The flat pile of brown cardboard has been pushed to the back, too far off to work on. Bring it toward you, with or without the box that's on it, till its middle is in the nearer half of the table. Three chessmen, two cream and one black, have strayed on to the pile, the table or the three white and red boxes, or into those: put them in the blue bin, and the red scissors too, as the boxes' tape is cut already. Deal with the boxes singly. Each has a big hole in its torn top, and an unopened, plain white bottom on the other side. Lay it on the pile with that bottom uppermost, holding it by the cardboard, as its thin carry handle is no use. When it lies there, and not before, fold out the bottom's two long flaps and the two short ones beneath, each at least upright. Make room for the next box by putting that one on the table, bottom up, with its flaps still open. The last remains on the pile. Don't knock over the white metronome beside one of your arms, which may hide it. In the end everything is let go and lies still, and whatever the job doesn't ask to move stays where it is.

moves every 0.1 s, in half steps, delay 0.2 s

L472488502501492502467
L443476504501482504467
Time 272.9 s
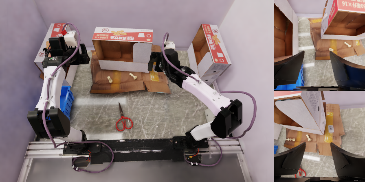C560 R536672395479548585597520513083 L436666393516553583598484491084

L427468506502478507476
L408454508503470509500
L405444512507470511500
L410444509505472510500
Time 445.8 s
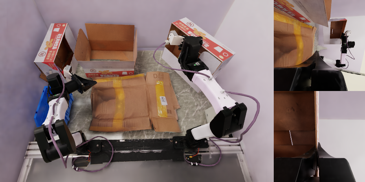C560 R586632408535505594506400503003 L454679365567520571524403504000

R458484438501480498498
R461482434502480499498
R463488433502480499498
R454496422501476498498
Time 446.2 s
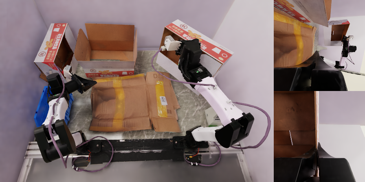C560 R578628399522505597506400504003 L454679365567520571524403504000

R464496437501480498498
R469494435502480501498
R470498433502480499498
R462506422501476498498
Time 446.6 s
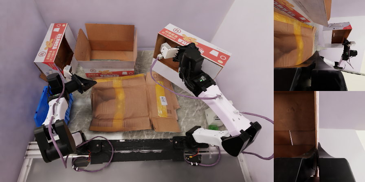C560 R570626389509505599505400504003 L454679365567520571524403504000

R469506437501480498498
R473504436500482500498
R473510438501482498498
R459518425499476498498
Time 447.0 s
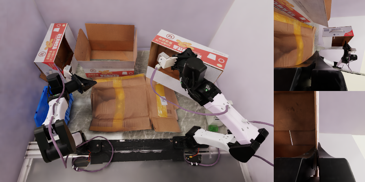C560 R563625379495505600504400505003 L454679365567520571524403504000

R471516442501482498498
R471516450500486500498
R465518456500488500498
R448526451498484499498
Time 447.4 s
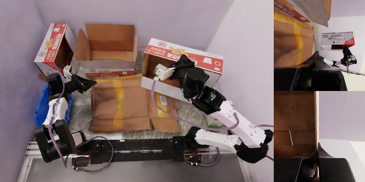C560 R555625369478505597502400506003 L454679365567520571524403504000

R429530458500478500498
R431528473501482502498
R429528487501486504498
R447516497502492507498
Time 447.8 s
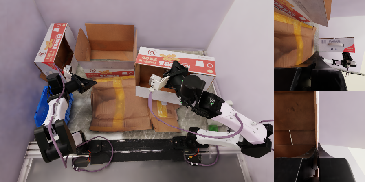C560 R544628361464507593498400507003 L454679365567520571524403504000

R439514503503492509498
R431512507503488511498
R414514510504484514498
R427512508503486511498
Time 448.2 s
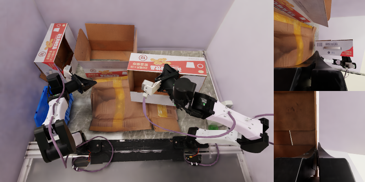C560 R535632360458509590495400508003 L454679365567520571524403504000

R422510508505484512498
R424506511504484514498
R413506514506482514498
R428504512505486512498
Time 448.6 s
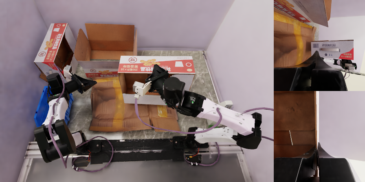C560 R523636361451511587494401509003 L454679365567520571524403504000

R431506513506486514498
R438500513508486515498
R442496514509488517498
R455510510508492515498
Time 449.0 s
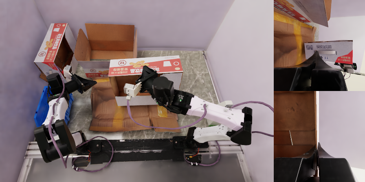C560 R512641363444513582493401510003 L454679365567520571524403504000

R477518506508496515498
R494520505508500515498
R501516504509502513498
R503500505509502513498
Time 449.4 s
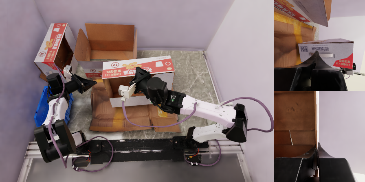C560 R504646364439512579493401510003 L454679365567520571524403504000

R503500505507504512498
R505504506505504510498
R505508506505504510498
R505512506505504510498
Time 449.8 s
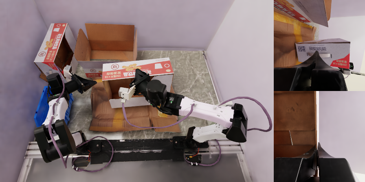C560 R504649364439510578495401509003 L454679365567520571524403504000

R505516506506504508498
R505518506505504506498
R505516506503504505498
R505512506503504503498
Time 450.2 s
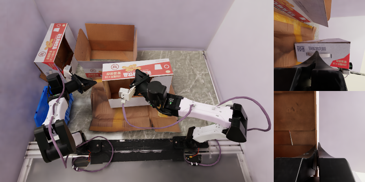C560 R504650364438508578497400508003 L454679365567520571524403504000

R505512506
R505512506
R505510506
R505510506
R505510506
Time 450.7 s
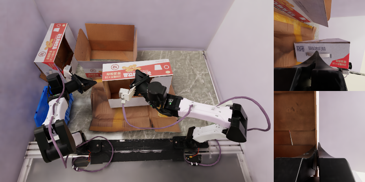C560 R504650364438507578498400508003 L454679365567520571524403504000

R505510506
R505508506
R505508504
R503508503
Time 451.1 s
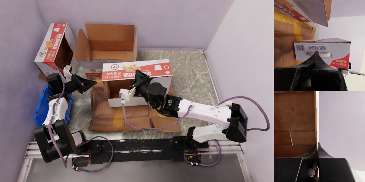C560 R504650364438505579500400506003 L454679365567520571524403504000

R503506503
R503506503
R503506503
R503504503
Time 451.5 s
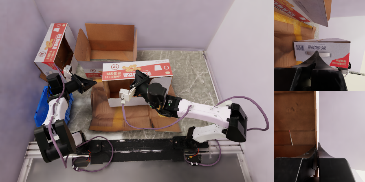C560 R504650364439505579500400506003 L454679365567520571524403504000

R503504503
R504504501
R504504501
R504504501
R504504501
R504504501
R504504501
R502504501
R502504501
R502504501
R502504501499500498540
R502504501499500498540
R500502500498500499540
R490500491500494500511
R488496490499492502507
R488496490501492502500
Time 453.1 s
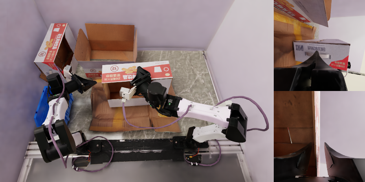C560 R506651366442506581498400506046 L454679365567520571524403504000

R490496493501494502500
R490496493501494502500
R492496493
R493496494
R493496496
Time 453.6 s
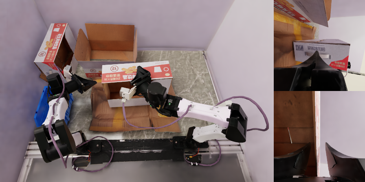C560 R506652366442506581498400506050 L454679365567520571524403504000

R495496496
R499494498
R498496499
R500496500
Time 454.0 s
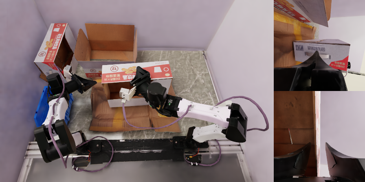C560 R505652365441506580499400506050 L454679365567520571524403504000

hold
hold
hold
hold
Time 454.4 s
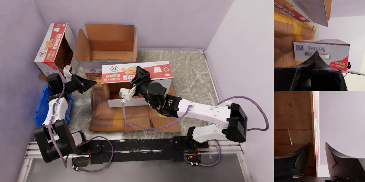C560 R505651365440505580499400506050 L454679365567520571524403504000

R505500470 L506510502500508492500
R505498441 L510518503501518484500
R509498428 L513524504500522479500
R528490425 L521534500496530472500
R546490430498512499500 L529534494497534468500
R547500445497514497500 L531528488498532470500
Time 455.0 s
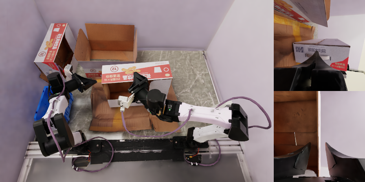C560 R502651355436504576499400505050 L454681367571516569520402502000

R566502459497514497500 L537526486499534468500
R588508478495516494500 L544520484501536469500
R589510487495514494500 L544516486502534471500
R591490496484508504500 L533510480501526482500
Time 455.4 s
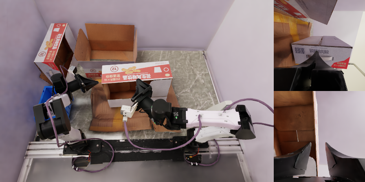C560 R506648344435502576501400504050 L456685369580507560507400502000

R588478505474504511500 L521492477505518491500
R568488510472502509500 L516486475506512495500
R568476516466500515500 L513496479499508496500
R568472522461496520500 L512504481495506496500
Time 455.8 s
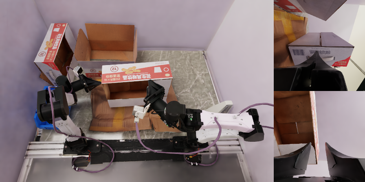C560 R519645342437503577506401509050 L458687370585498552498400500000

R555482520466494515500 L511510483492506498500
R562482523463490518460 L510514486490504497500
R561486520458486521460 L509510492492504498500
R545496515464486515461 L504506495
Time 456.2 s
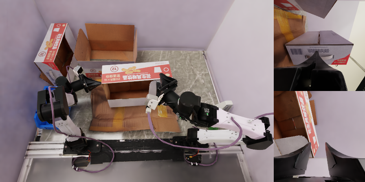C560 R530639347437506577517404521045 L459686368587497550497400499000

R550492515461484520489 L501504498
R545498511457478525496
R535504508463480518500
R539504507462478524500
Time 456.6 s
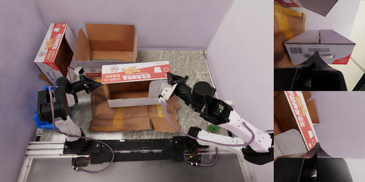C560 R540636353435510576526410534000 L460687367587497549497400501000

R528508498458468529500
R543514509452472536500
R546516507451472540500
R520534497450462544500
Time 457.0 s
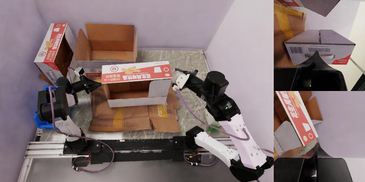C560 R551636360435513575537420547000 L460687367587498549496400502000

R511552499448460543500
R504566499447462545500
R503578503449466545500
R497584503451470546500
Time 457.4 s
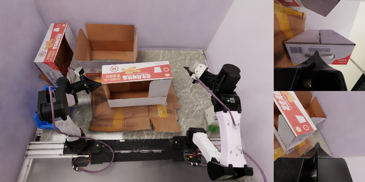C560 R561641365428514568547438563000 L460687367587498549496400502000

R496584505456476543500
R494556500467482534500
R493554504470484531500
R494554507470486531500
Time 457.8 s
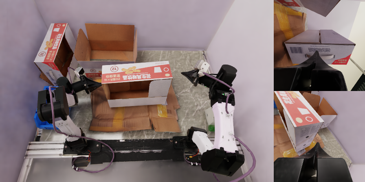C560 R562656368418514556549465580000 L460687367587498549496400502000

R496554507471488527500
R497566512467490528500
R495558511471492527500
R493558508471492527500
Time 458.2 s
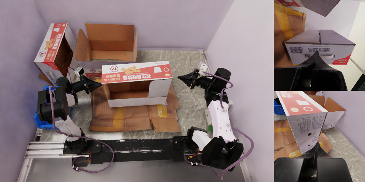C560 R560667369414510549547482586000 L460687367587498549496400502000

R496534505480494519500
R496520505485496516500
R495516503488496513500
R493528502485496514500
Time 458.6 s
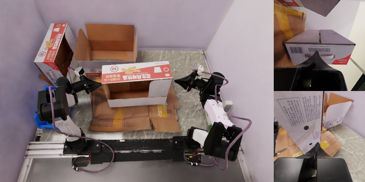C560 R559677371411507546546499589000 L460687367587498549496400502000

R495532503481496513500
R495524503484496512500
R494516500487496509500
R494516498487498509500
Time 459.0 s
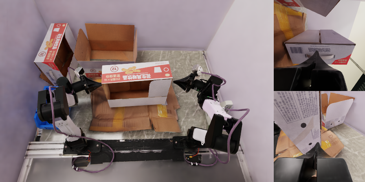C560 R559681372411504545545505589000 L460687367587498549496400502000

R494520498487498509500
R494522498485498508500
R496518501485498508500
R496512499446498526500
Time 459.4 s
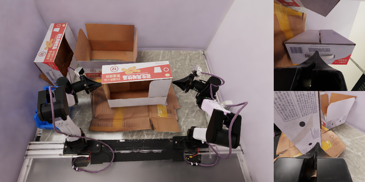C560 R558683373410502544544508590000 L460687367587498549496400502000

R499508498406498543500
R499508498368498559500
R501500498351498567500
R504488501346498569500
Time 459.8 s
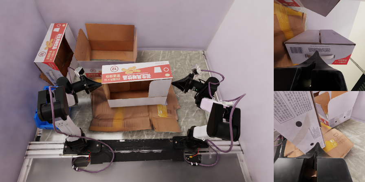C560 R557686372409502542540533586000 L460687367587498549496400502000

R505482504344498571500
R507480506341500572500
R508480507341500572500
R510480509384502553500
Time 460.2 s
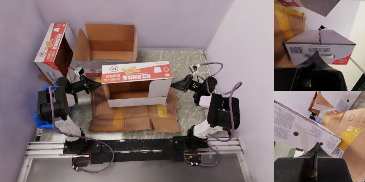C560 R556688370408502539519590540000 L460687367587498549496400502000

R510484507425502534500
R511488505459502519500
R509494505476502510500
R509500505484502506500
